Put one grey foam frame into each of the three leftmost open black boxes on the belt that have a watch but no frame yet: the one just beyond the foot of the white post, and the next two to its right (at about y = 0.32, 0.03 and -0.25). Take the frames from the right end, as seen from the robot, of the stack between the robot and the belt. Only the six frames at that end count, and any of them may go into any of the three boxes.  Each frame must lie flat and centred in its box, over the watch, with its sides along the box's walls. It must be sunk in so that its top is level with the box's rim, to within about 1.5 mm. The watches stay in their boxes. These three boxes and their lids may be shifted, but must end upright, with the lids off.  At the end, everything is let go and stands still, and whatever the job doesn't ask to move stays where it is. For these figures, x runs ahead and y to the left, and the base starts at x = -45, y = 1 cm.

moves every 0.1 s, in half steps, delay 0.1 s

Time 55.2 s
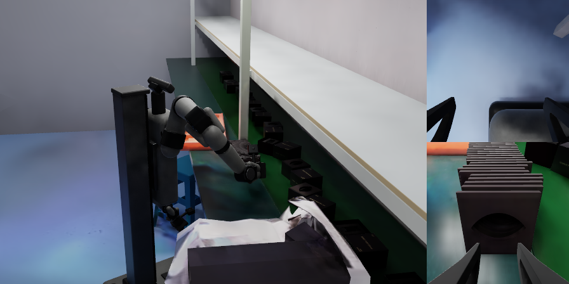C520 R540699703495534594600499506036e487622634 L463839800544585530556500417089e406726753

R504498501
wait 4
R495508525
R490518551501498503500
R483520554502494504500
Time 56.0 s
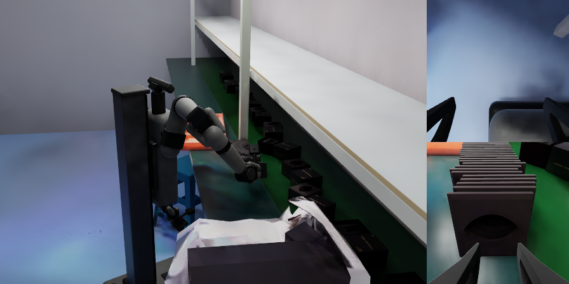C520 R541700707497533594600499504036e489623634 L463839800544585530556500417089e406726753

R485516543
R491510520
R492504509
R494504501
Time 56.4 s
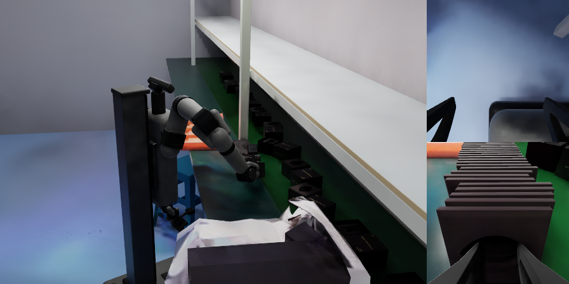C520 R540702712495532595600499506036e493624636 L463839800544585530556500417089e406726753

R494504501
R494504501497500501510
R496502502499500502510
R497498501500500500524
R500498500500500500519
